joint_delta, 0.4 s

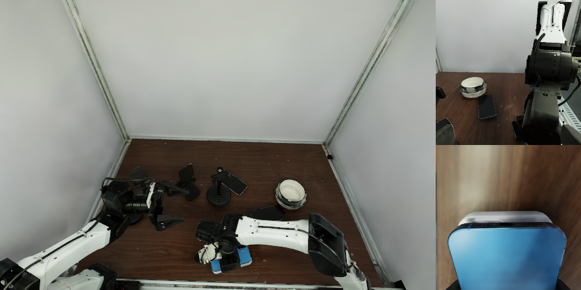R joints 74 128 100 -63 -1 -31, 118 9 33, -1 -1 -100, 97 26 -1, 71. L joints -22 62 27 34 67 0, 194 155 269, 1 -100 -1, -100 -1 2, 88. Camera -124 49 876, 69 0 -72, 3 -100 2

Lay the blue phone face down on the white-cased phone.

R497502482517498495490 L500500500502500500501
